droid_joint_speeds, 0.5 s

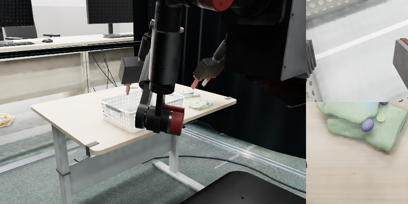R joints 121 -88 -105 -97 -1 94 17, 474 -240 75, 57 -2 -82, -4 -100 0, 70. L joints -100 -93 143 -125 14 102 -28, 439 176 134, 56 -21 -80, -34 -94 0, 55. Camera -355 791 420, 71 -63 -32, -66 -75 0

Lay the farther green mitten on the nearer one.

[0.21, 0.54, 0.18, 0.48, 1.31, -0.23, -1.41, 0.01, -0.09, -0.03, 0.04, 0.11, -0.26, -0.15, 0.22, 0.06]
